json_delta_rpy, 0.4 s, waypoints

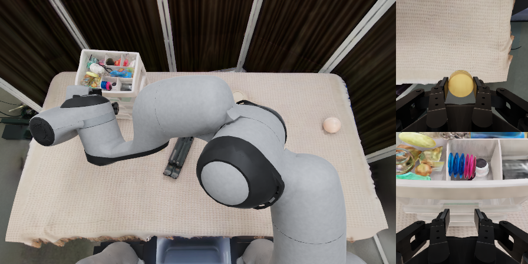R 537 293 154, 64 -7 -77, -11 -99 0, 38. L 285 555 276, 0 0 -100, -100 0 0, 37. Camera 144 -36 845, 37 0 -93, -2 -100 -1

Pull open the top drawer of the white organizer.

{"right": {"position": {"x": 7.2, "y": -0.2, "z": -0.1}, "rotation": {"roll": 0.1, "pitch": 0.0, "yaw": 0.0}}, "left": {"position": {"x": 0.1, "y": -0.1, "z": 0.7}, "rotation": {"roll": 0.0, "pitch": -0.1, "yaw": 0.0}, "grip": 0.00}}
